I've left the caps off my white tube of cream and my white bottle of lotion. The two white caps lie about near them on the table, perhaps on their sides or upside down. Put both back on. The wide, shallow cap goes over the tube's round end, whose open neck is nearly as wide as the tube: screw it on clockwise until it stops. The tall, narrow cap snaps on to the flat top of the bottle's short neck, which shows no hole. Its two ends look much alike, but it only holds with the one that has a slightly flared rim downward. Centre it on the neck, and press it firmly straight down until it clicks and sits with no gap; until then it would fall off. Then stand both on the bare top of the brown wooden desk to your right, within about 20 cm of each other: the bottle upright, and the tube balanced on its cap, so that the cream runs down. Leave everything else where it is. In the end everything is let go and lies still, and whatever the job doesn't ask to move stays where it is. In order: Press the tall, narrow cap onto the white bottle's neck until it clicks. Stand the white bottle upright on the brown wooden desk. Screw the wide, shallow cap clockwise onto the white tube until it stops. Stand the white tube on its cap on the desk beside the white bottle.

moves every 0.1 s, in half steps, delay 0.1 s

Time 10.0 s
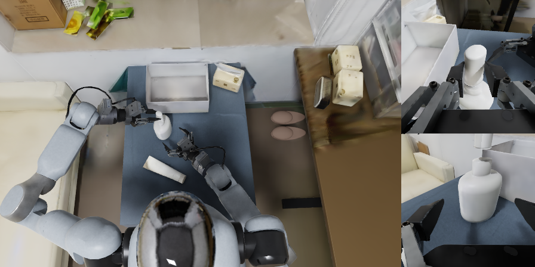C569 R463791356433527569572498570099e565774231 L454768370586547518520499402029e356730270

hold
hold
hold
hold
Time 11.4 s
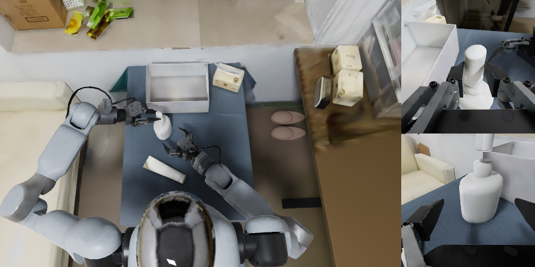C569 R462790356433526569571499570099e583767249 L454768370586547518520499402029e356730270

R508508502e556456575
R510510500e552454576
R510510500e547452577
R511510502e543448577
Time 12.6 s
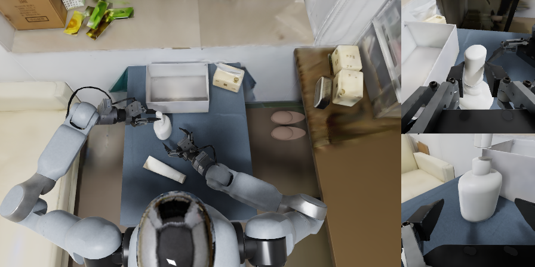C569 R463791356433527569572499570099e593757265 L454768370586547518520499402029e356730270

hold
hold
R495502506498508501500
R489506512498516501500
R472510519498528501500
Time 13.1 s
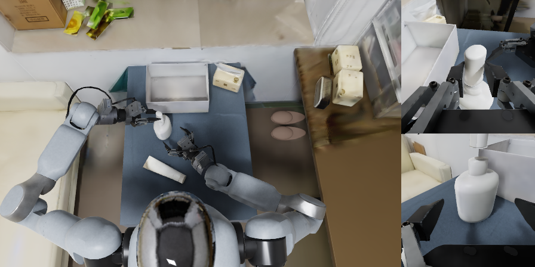C569 R462791358437527573576499565099e588761265 L454768370586547518520499402029e356730270

R463516530497540499500
R455518533498540501500
R461522539498538501500
R472526541497530499500
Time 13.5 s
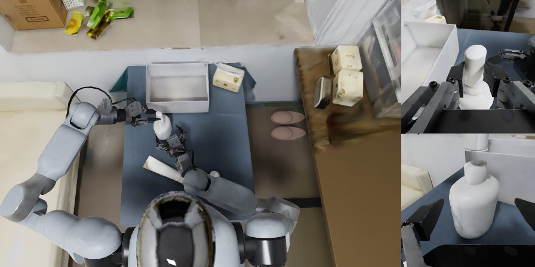C569 R454794367463527589592499538099e568772265 L454768370586547518520499402029e356730270

R477524540497522499500
R493516536499514498500
R498508526
R502502513500502500460
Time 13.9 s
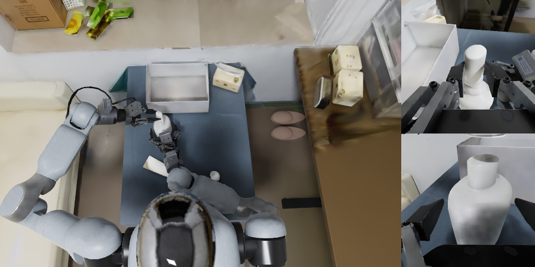C569 R452797372471528591595499531099e557776266 L454768370586547518520499402029e356730270

R499500506501500502460e502496513
R498498501501500502460e502496511
R501500502502500499460
R501500502500500500460
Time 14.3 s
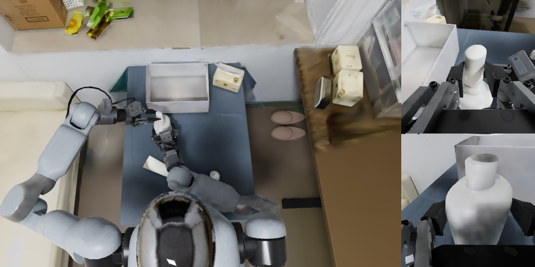C569 R452796373470527592595500531078e557775267 L454768370586547518520499402029e356731270

R501500502500500500460
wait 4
L499508503
L499514506502500499490
L498520504
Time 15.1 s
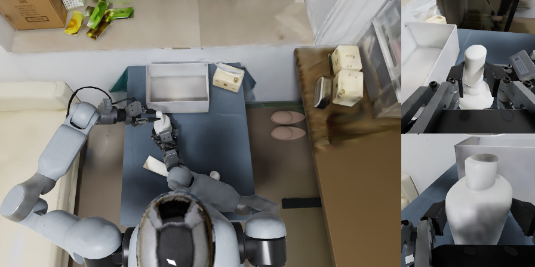C569 R452796373470527591595500531078e557775267 L454770371587547518520500402029e356731270

L497520502
L497520499
L496520498
L495524496497500502490
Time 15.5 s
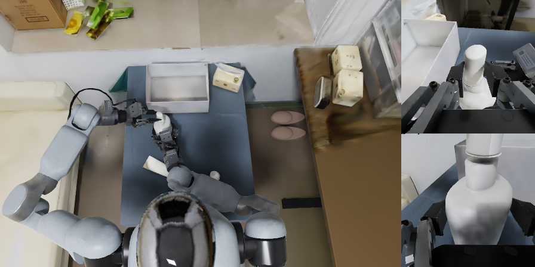C569 R452796373470527591595500531078e557775267 L454772371587546518520501402029e357732270

L492530496495500506490
L491534494495498506490
L490540492493498507490
L489546491493498507490
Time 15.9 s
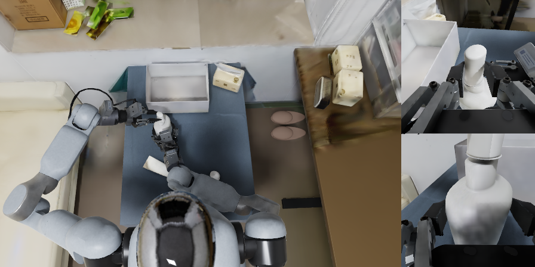C569 R452797373470527591595500531078e557775267 L454773371587546518520500402029e357732271

L486550490493498507490
L488544489493498507490
L485550489491498508490
L484556487491498508490
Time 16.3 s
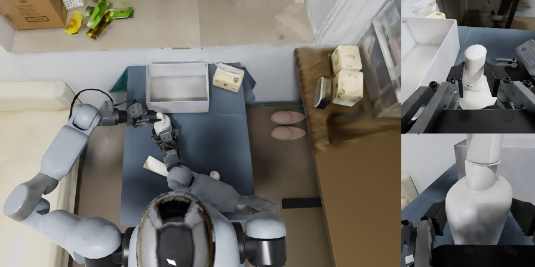C569 R452797373470527591595500531078e557775267 L454774371587547518520500402029e357732271

L484558487491498508490
L500500500500500500490
hold
L499506498
L499506498
L499506498498500501526
L499506498498500501526
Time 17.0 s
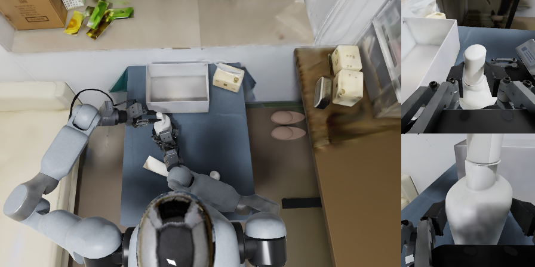C569 R452796373470527592595500531078e557775267 L454774371587546518520500402031e357733271

L499504498500500500523
L500500500500500500507
hold
hold
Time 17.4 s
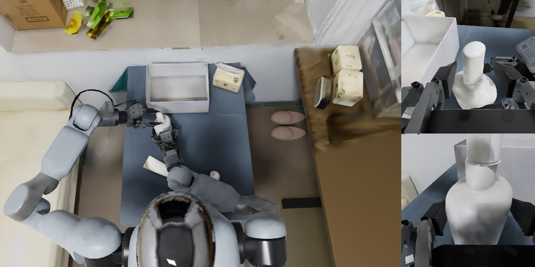C569 R452796373470527592595500531078e557775267 L453775371587547517520499402054e357733270

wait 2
R503492501 L494494499
R506486501 L489492498
R519468504500502500490 L476484497
R528450505 L469478494
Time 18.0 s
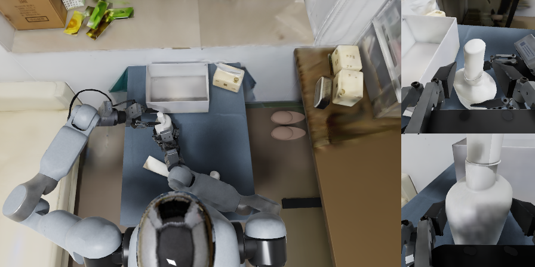C569 R455795373471529591595498530078e560775267 L451773370587547517520499402054e356731269

R563444508502510503490 L464474490501502502500
R592450507502518503490e545488488 L467474486
R617460505501524502490e553488478 L488486482505510507500
R620462503501524502490 L510500476505516511500
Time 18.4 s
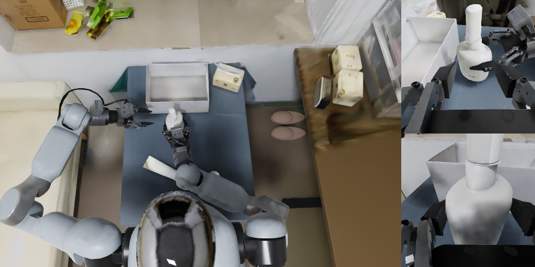C569 R476786375485528595599498516078e568773264 L445770367585550514515502401054e354728268

R624464500501526502490 L529506475504516509500
R626464501501526502490 L532510476502516511500
R625466499501526504490 L534512475502516511505
R630464499501526502490 L535510476504516509505
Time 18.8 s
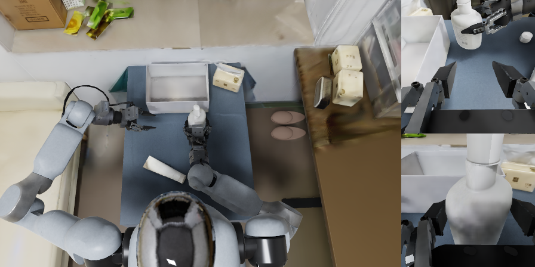C569 R503781375503529596600499497078e578770258 L452772363582556506504505400057e355728272

R627464498501526502490 L536514475503518512506
R629462497501528502490 L538514474503518512500
R628464495503528501490 L541514472506520513500
R626464494503526501490 L543518468506524515500
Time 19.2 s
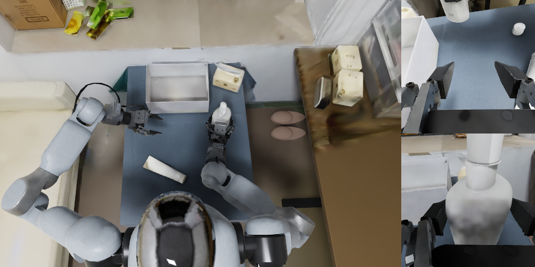C569 R526776374520528594598498479078e584766252 L458775358577563499492508401061e358729277

R628468493501526502490 L552518462506526515505
R630464491503528501490e517490457 L553520461507528517505
R631466490503528501490e512492453 L556524457508530519506
R632470485503528501490 L557522456509532520500
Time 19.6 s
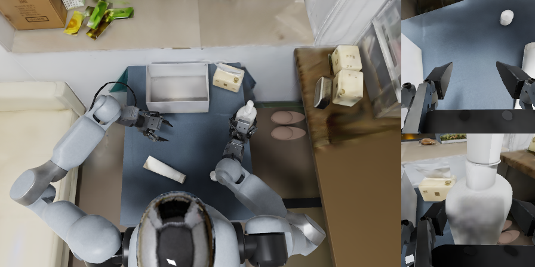C569 R553771373538528588592499461078e590763246 L468780351567573488472511405066e363730285

R634468484503528501490 L561524451512534521506
R630470484503526501490 L563524450512536521500
R631470483504526499490e503494459 L565526443513538523500e546476568
R633472479503526498490e494500456 L567528445516540523500e551468572
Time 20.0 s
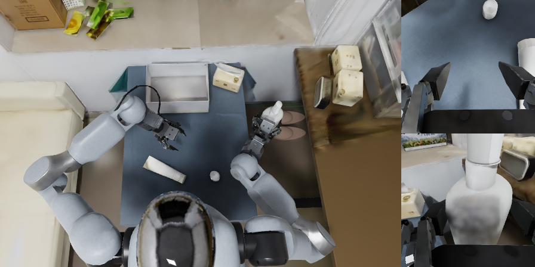C569 R583765369556527578582499442078e594759239 L483786339548586480444512418071e374728299

R636480475502526499490 L564528444519542524500
R636480475502526499490 L564528442519542524500
R635480474502526499490e501494473 L563528440519540524500
R636484473502526499490e492502474 L562528438520540523500e586452572
